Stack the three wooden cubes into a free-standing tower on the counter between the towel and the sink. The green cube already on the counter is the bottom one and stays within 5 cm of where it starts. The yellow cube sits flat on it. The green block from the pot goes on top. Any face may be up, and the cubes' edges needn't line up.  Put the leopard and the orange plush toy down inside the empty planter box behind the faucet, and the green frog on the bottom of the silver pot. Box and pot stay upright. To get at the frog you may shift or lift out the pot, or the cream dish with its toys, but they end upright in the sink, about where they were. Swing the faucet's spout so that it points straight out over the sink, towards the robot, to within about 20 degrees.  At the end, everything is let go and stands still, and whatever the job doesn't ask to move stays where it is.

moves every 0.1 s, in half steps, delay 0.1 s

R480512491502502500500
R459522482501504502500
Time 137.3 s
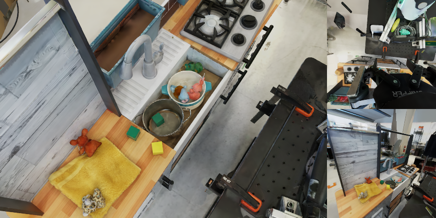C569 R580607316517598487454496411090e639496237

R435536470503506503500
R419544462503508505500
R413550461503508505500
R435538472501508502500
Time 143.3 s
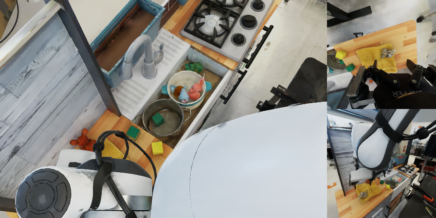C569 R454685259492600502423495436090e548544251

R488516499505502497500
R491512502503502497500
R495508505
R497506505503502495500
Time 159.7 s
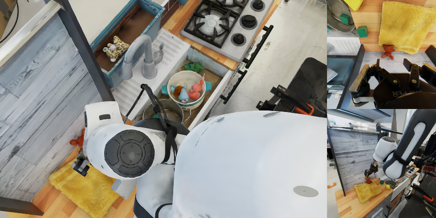C569 R453686295462589525445501416076e545550249

R482530498
R486524497
R488520497
R492516498
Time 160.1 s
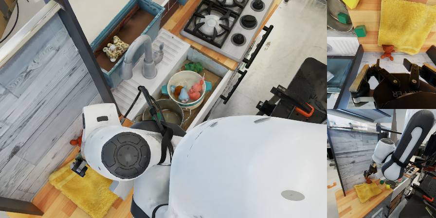C569 R451688295462589526445501416076e545552249

R492514498
R494514499
R495514497
R497514497
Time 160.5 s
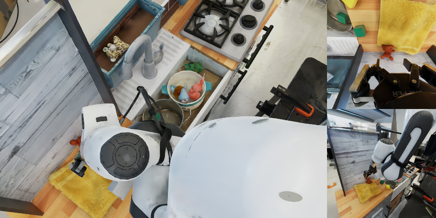C569 R451689295462589526445501417076e544553249

R497510497
R498506500
hold
hold
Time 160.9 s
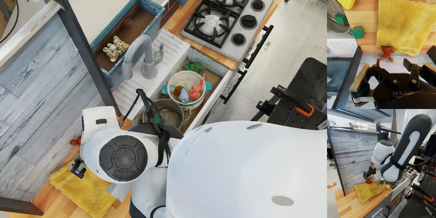C569 R450690295462589526444500417076e544554249

hold
hold
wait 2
R492520506
R484540515
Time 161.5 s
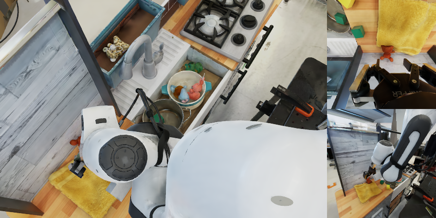C569 R450690295462589526444501417076e544555249

R474562523500498502500
R464578529
R462584530
R458584529
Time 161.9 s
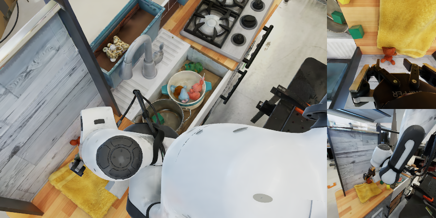C569 R448698298463589527444502417076e542563251

R457576525
R458566521
R466546513
R475528509
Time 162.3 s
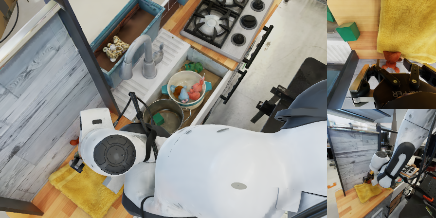C569 R444708301463589527444502417076e542573254

R483514504
R487508503
R491504502
R493504503
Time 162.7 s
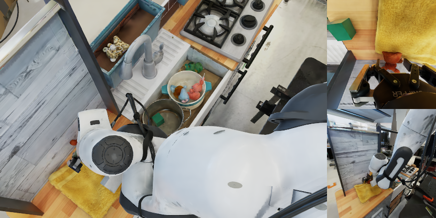C569 R442709301462589527445502417076e542577255

R497504503496500501460
R500504502498498500460
R500504500500498500460
R500502498500498500460
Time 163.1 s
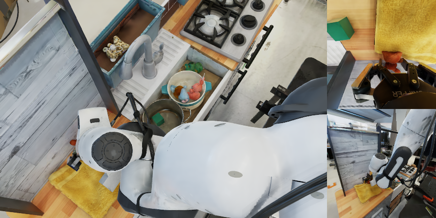C569 R442709302462589525444499417059e542578256

R501500496500498500460
R501500496500498500460
R500500498500498500460
R502500500500500500460
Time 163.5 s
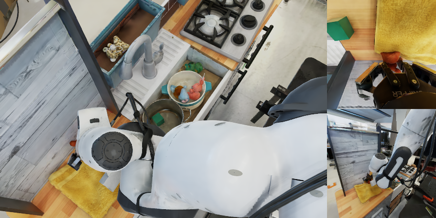C569 R442710301462589525445500417041e542578257

R502500500500500500460
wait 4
R512478495
R522458487
R541420475
R560386465501500496490
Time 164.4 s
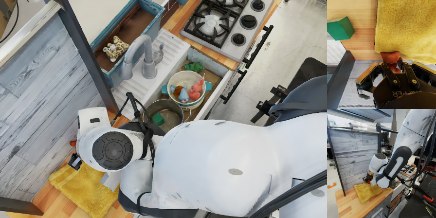C569 R442709301461589525445499417040e542575256

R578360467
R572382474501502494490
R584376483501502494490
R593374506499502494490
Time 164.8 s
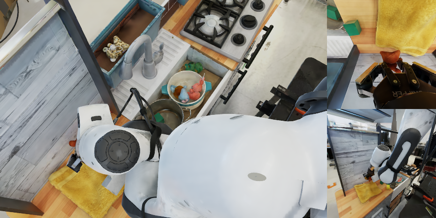C569 R446695298461589525445500416036e543560253

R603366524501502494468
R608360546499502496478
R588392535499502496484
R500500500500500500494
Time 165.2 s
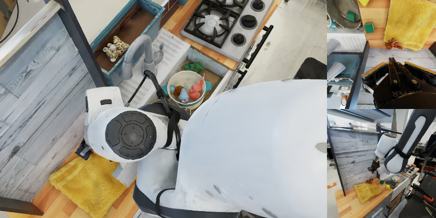C569 R457677304463589526445502417000e548545254

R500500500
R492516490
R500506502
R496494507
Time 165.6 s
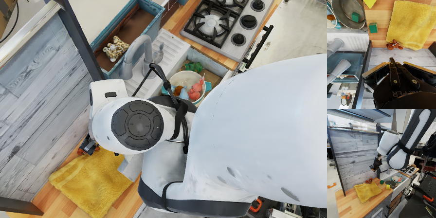C569 R457678303464590525446502416000e549541255

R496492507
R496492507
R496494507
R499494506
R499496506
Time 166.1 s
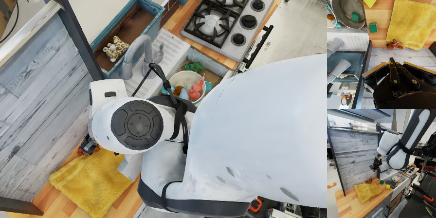C569 R457677303463589525446502416000e549542255

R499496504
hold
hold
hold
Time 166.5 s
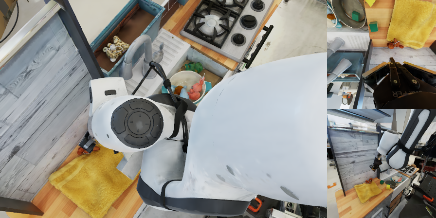C569 R457677304463589526445501417000e549542255

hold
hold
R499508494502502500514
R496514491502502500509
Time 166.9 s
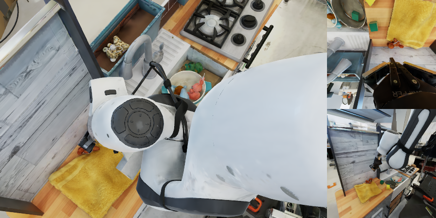C569 R457677304463589526445501417001e549542255

R493526486503506503524
R490538483504508507515
R484546482504510509532
R480552481504512509523
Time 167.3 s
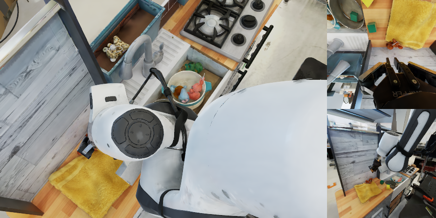C569 R456680301462588528443502418030e547545250

R477554482504512509533
R475554484505512512524
R474552488505512512533
R476552490505512512525
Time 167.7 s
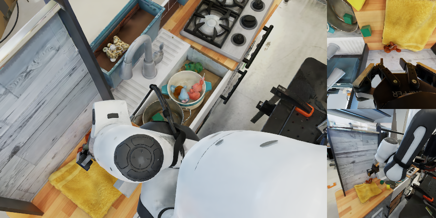C569 R454685298460586531440501420061e545552244

R475552494504510509525
R472554497502510509516
R467562511503508507507
R460570521501506506500
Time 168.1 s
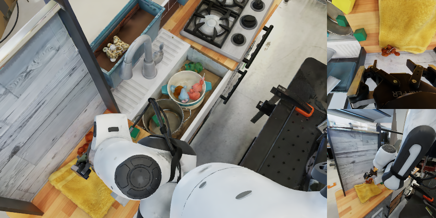C569 R452692296459584535437501422090e543560239

R459574527
R460574530
R469558526
R474552525
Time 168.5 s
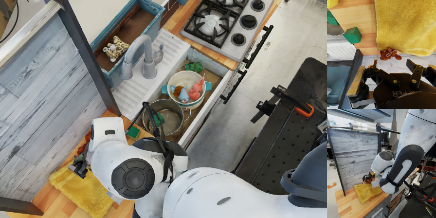C569 R447701299457583536437501422090e541571240

R476546521
R477542517496504499500
R482538514496504499500
R487536513496506499500
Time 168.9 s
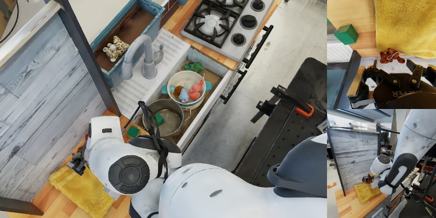C569 R445704301456582536437501422090e541577242

R489534512497506497500
R489534512497506497500
R489532514496506499500
R490530516496506499500
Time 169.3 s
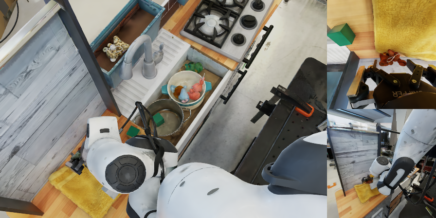C569 R443707302456582536437501422090e541580243

R495526513496506499500
R497522512496506499500
R500518508497506497500
R501516506497506497500
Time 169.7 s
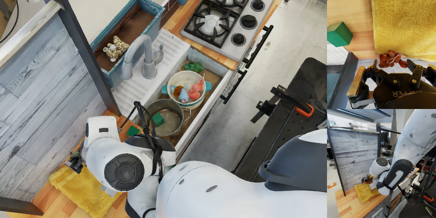C569 R442709303456582536437501422090e541583244

R503516507497506497500
R503514507497506497500
R503512507496504499460
R501508506498502500460
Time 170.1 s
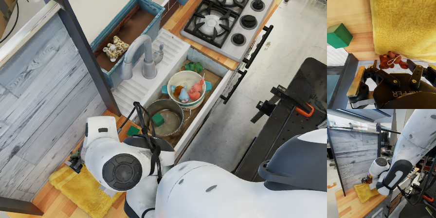C569 R442710303458583536435501424087e541584245

R500506502498500500460
R500504498498500500460
R499502494498498500460
R501502494498498500460
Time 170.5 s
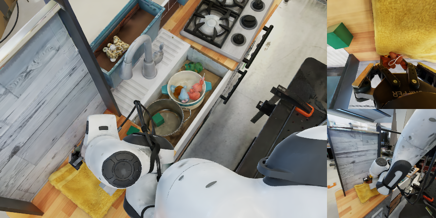C569 R442710304458583536435500424059e541584245

R501502494500498500460
R503500497500500500460
hold
hold
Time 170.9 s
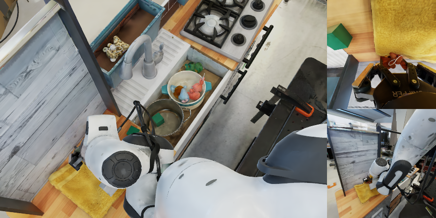C569 R442711304458583536435500424059e541584246

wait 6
R505476495500498498490
R510454494499496496490
R522422487497496495490
R534396479497496493490
R554368474496494493490
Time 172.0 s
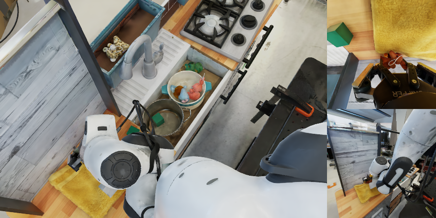C569 R442707303458583535436500424059e541579245

R574352466496494491490
R596348486496492489490
R584384491496494489490
R594388510496494489490
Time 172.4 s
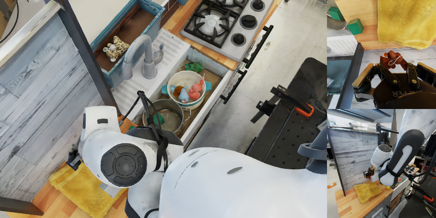C569 R449687301459585534437501422059e543558244

R598392536494492490490
R604386557494492490490
R607378579494490492490
R580402560495492495490
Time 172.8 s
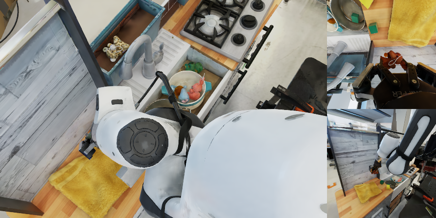C569 R460677306463587532438502421059e548543248

R578402560495492497490
R577404564495492495490
R582402579496492493490
R575408590497492493490
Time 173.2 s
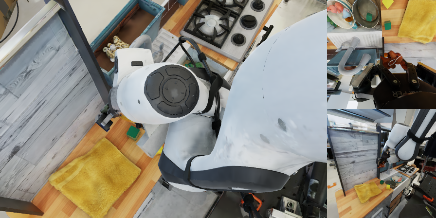C569 R471664318463588529440502420059e558529260

R567416592497492495490
R558428586499494496490
R543448562499494496490
R534458564500496498490
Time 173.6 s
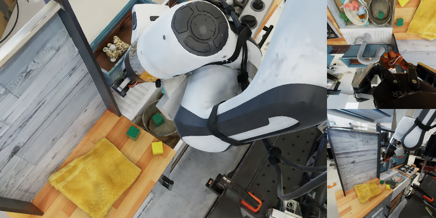C569 R478655330464589528442502419059e567522270

R527464568502496500490
R528466583504496501490
R524470573
R515472586505498503490
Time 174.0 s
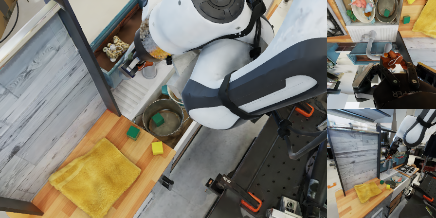C569 R483651340463589528442501418059e572520276

R507476592505498503490
R502478603505498503490
R499484590505498503490
R498492596505498503490
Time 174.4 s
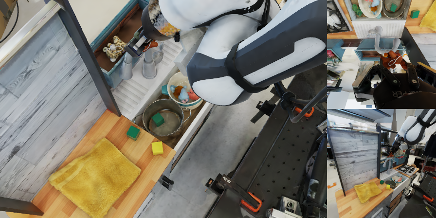C569 R485647351461587529442501419059e576520282

R495500600505498503490
R494502612505496503490
R494504595506498501490
R489516598
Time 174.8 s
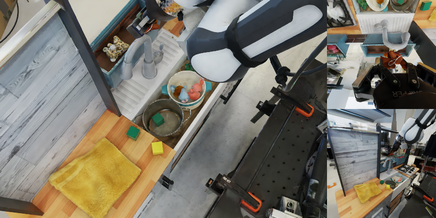C569 R485647362459586531442501418059e578523289

R483530597
R479534590
R476552585497498495490
R473568580494498490490
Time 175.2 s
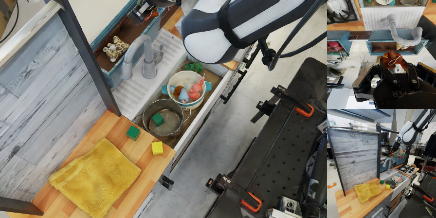C569 R484650370459586531442502419059e578528295

R475558564496498491490
R468566556494498490490
R466574549494496490490
R471562543496496491490
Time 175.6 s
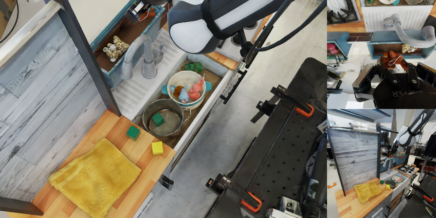C569 R481660376464589527442501418059e576538300

R471562544496498491490
R476558542496498491490
R476552540496498493490
R475546535497498493490
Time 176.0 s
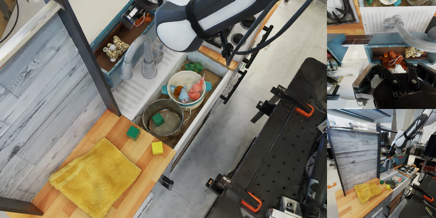C569 R479668378467591524443501418059e573545303

R480534532
R482530531
R485526527499498496490
R488524526
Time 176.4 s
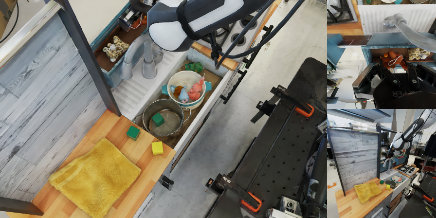C569 R477673380469592523443501418059e572552304

R488522526
R488522524499498496490
R489522522
R489518522
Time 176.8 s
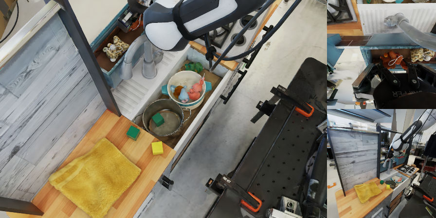C569 R476676381471593522443501418059e571555304

R491512520
R493508519
R496506518
R496504516
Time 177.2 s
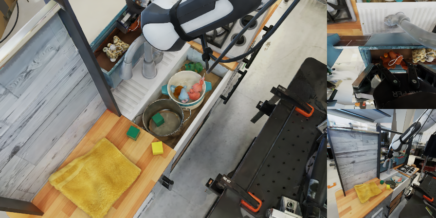C569 R475677382471593522443501418059e570557305

R496504516
R497504514
R498504510
R499502506
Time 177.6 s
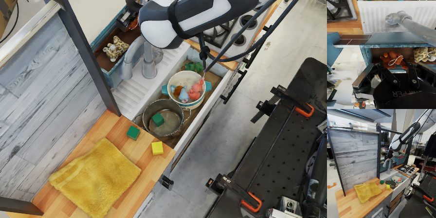C569 R475677383471593521444502417059e570559305

hold
hold
hold
hold
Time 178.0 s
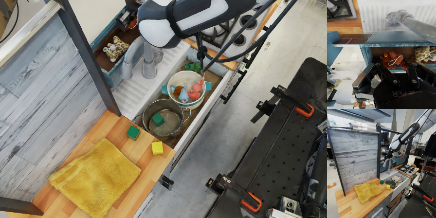C569 R475678384471593522444502417059e570559305

hold
hold
R502498499498502500528
R502498499498502500528
